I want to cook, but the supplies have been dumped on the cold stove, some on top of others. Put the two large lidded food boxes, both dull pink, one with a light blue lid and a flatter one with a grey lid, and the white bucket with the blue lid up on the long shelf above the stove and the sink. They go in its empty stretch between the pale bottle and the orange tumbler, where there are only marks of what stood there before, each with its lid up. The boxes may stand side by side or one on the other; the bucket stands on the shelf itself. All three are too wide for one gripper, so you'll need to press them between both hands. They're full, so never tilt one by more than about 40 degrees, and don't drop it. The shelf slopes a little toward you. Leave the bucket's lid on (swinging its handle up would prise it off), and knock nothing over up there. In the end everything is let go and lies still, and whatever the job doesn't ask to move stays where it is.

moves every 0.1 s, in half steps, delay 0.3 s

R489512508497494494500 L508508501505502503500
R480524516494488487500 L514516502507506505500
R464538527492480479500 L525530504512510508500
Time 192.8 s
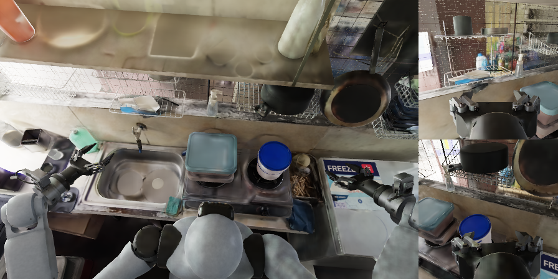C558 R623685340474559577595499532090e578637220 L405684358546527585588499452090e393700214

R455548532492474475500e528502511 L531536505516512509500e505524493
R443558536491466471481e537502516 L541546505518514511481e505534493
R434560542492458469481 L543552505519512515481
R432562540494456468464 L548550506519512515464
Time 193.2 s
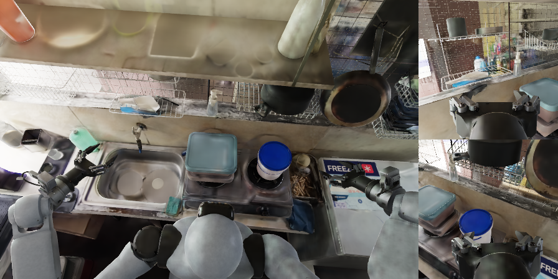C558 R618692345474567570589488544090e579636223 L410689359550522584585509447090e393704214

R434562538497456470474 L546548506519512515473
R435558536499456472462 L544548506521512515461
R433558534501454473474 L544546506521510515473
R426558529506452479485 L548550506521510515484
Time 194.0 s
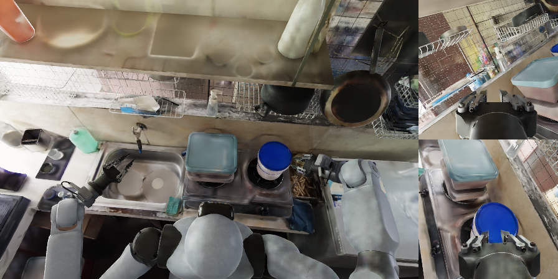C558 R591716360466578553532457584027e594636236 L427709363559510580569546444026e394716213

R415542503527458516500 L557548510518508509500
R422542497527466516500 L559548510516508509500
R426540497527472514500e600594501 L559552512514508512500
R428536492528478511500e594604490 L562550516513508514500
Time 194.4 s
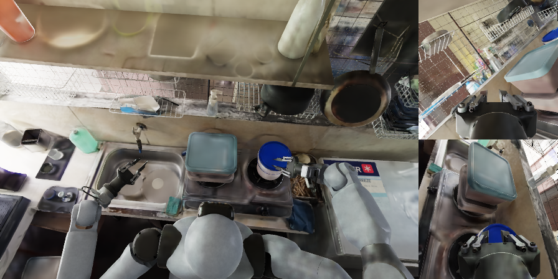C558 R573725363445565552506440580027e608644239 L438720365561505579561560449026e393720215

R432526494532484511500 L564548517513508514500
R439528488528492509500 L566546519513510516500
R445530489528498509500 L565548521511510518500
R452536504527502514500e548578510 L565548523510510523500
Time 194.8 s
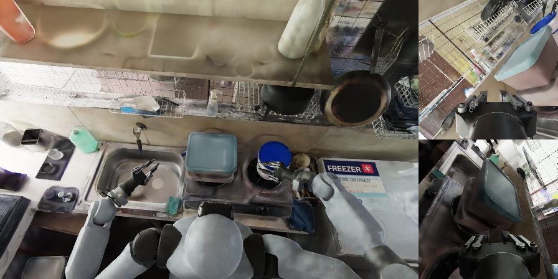C558 R560732363432549555498424565027e625660240 L449731369564504576551572453026e388723221

R456542516525504518500e558594530 L565548523510510525500
R468540526522506519500 L558540520510508523500
R477538530516506520500 L549536516508508521500
R489534530509506517500 L536526510507506517500
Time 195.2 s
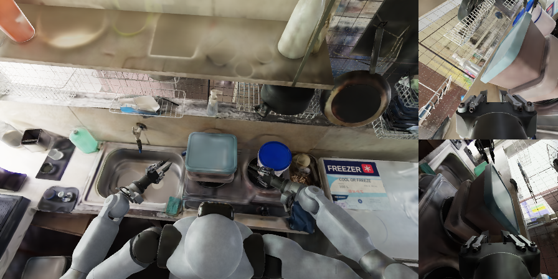C558 R550739365430529565505411546027e634675242 L462741374568509573534584457026e380725233

R497528527506506513500 L526518510506504513500
R499518518505504507500 L517512507503504508500
R500514512501502506500 L511506504501502504500
R501508508 L503504504
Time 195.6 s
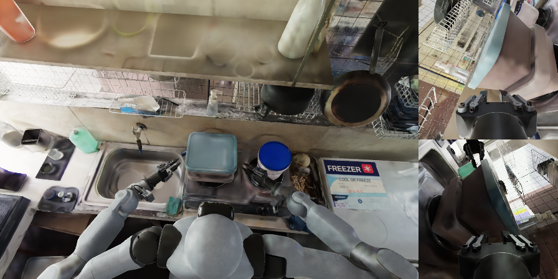C558 R547744371430514570517409537027e642690249 L470747377569515571521590461026e375724243

R502504502
hold
hold
hold
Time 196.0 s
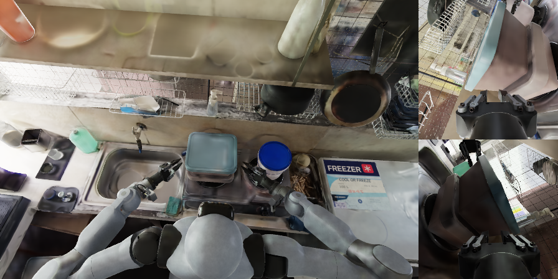C558 R547746372430512570520409536027e643696252 L471748377570516570519590461026e373723247

R492502512502500500500 L510500512502500500500
R484502525 L518502523504500501500
R472502539504500501500 L531506535
R466498549506500501500 L538508544502500500500
R468498538 L534508533
R478494524 L524510518
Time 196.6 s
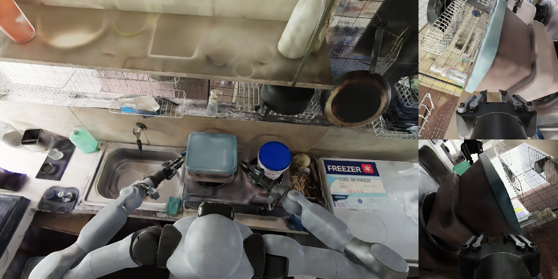C558 R544747377430512571520408535027e644703255 L475748382569515571519591463026e370721255

R482496513 L516506511
R483498509 L515504505
R485498505 L514502502
R484496503 L514500500
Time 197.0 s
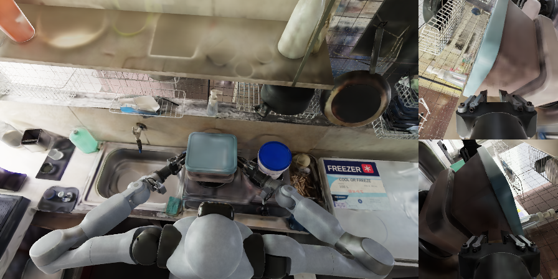C558 R538747382430510571520408534027e645714260 L481749387570514571519591464026e367716270

R484496503 L518500497
R480494500 L521500494
R481490495 L520496488
R482488491 L520492484500506500500
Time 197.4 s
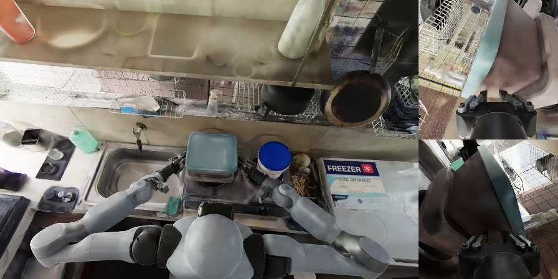C558 R537748384431511572520408533027e645717262 L482749388568514572519591464026e367714274

R482478489 L520480484500506498500
R482468489 L520472484500506498500
R479454487502494502500 L520458486502506498500
R479446487502494502500 L520448486502506498500
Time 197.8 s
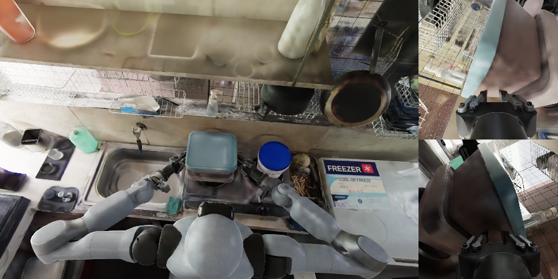C558 R537748385432512572520408534027e645718263 L482749389567515573519591463026e367713275

R479430487504496501500 L520430486504506497500
R479418487504496501500 L520416484504506497500
R479440487504494501500 L520440484504506499500
R481472487504494501500 L520470484504506499500
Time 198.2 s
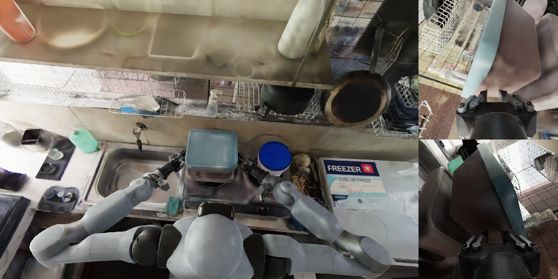C558 R537740385432512572520408534027e645715262 L482742389567515572519591463026e367716272

R481490485500494502500 L519492482500506498500
R481490485500494502500 L520490484502506498500
R479490485502494502500 L520490484502506498500
R481488487503494504500 L520492484502506500500
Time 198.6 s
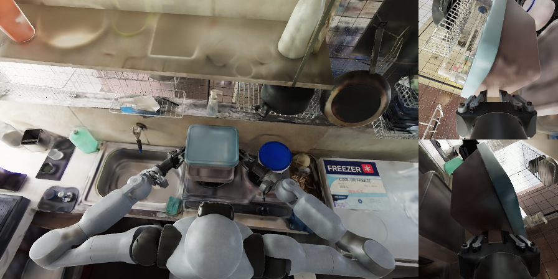C558 R537734385432512572520408533027e645713261 L482736389567515573519591463026e367717270

R481488487503494504500 L520494484502508500500
R481492487 L521494482500508498500
R481492487 L521494482500506498500
R481492487 L520494484500506500500
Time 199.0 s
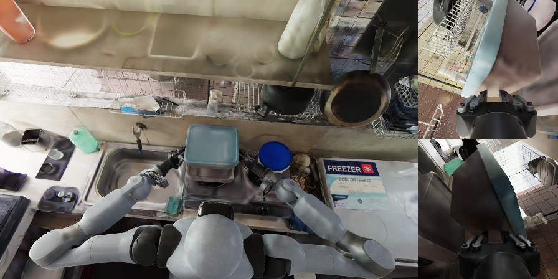C558 R537733385432511572520408533027e645713261 L482735389567514573520591464026e367717270

R481492487 L520492484502508500500
R481492487 L520492484502508500500
R481492487 L520492484502506498500
R481492487 L520492484502506498500
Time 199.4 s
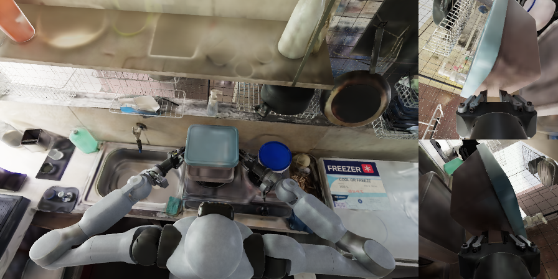C558 R537733385432511572520408533027e645713261 L482735389567515573519591464026e367717270

R481492487 L522494484500506500500
R481492487 L521494482500506500500
R481492487 L521492482502508498500
R481490487 L521492482502508498500
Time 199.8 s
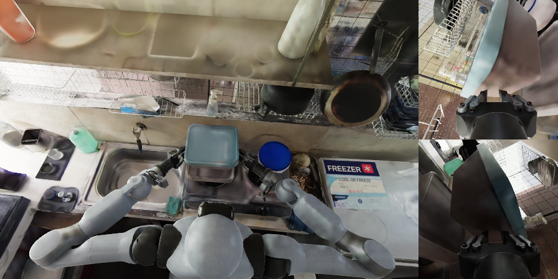C558 R537733385432511572520408533027e645713261 L482735389567515573520591464026e367717270

R481492487 L519492482502508500500
R481492487 L519492482500506500500
R481492487 L520492484500506498500
R481492487 L522492484502506498500
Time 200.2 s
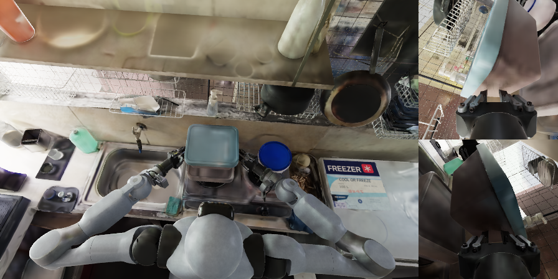C558 R537733385432511572520408533027e645713261 L482735389567514573519591464026e367717270

R481490487 L520492484502508498500
R481490487 L519494482500508500500
R481492487 L519494482500506500500
R481490487 L520492484502506498500
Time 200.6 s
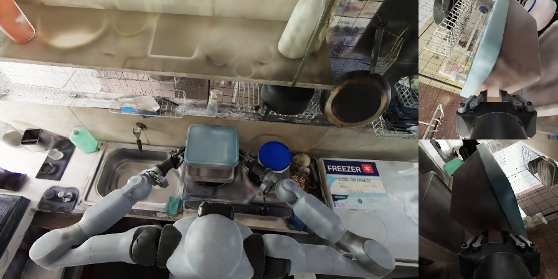C558 R537733385432511572520408533027e645713261 L482735389567514573520591464026e367717270

R481490487 L522492484502506498500
R481490487 L522494484502508500500
R481490487 L520494484502508500500
R481490487 L519494482500508498500
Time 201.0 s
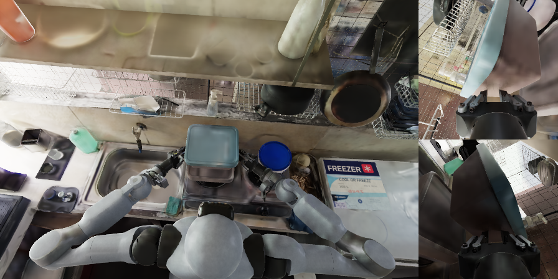C558 R537733385432511572520408533027e645713261 L482735389567514573520591464026e367717270

R481490487 L521492482500506498500
R481490487 L520492484502506500500
R481490487 L520492484502506500500
R481490487 L522492484502508498500
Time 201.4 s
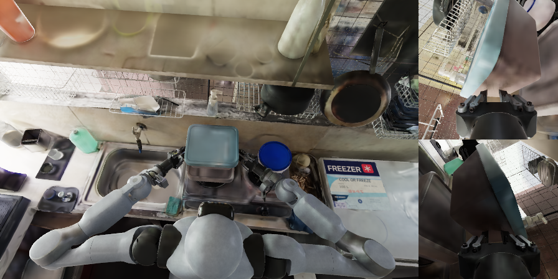C558 R537733385432511572520408533027e645713261 L482735389567515573520591464026e367717270

R481490487 L522492484500508498500
R481490487 L519494482500506500500
R481490487 L519492482502506500500
R481490487 L522492484502506498500
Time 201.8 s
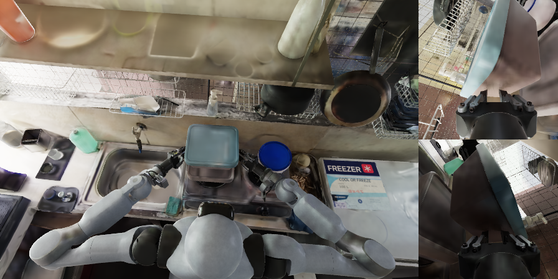C558 R537733385432511572520408533027e645713261 L482735389567515573520591464026e367717270

R481490487 L522492484502508498500
R481490487 L519494482500508500500
R481490487 L519494482500508500500
R481490487 L522492484502506498500
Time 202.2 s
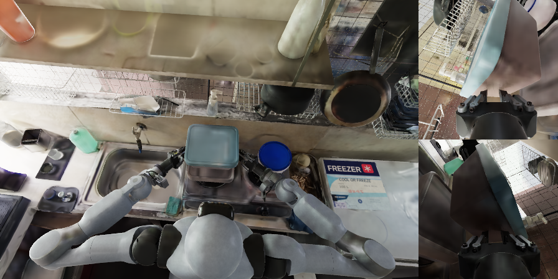C558 R537733385432511572520408533027e645713261 L482735389567514573520591464026e367717270

R481490487 L522492484502506498500
R481490487 L519494482500506500500
R481490487 L519494482500508500500
R481490487 L521492482502508498500
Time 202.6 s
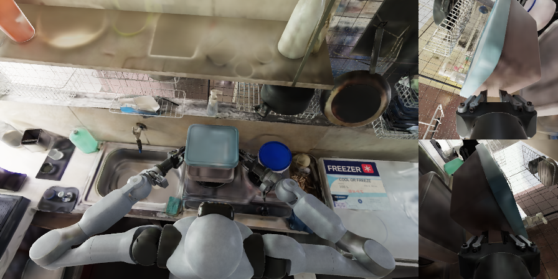C558 R537734385432511572520408533027e645713261 L482735389567514573520591464026e367717270

R481490487 L522492484502506498500
R481490487 L520492484500506498500
R481490487 L519492482500506500500
R481490487 L519492482502508500500
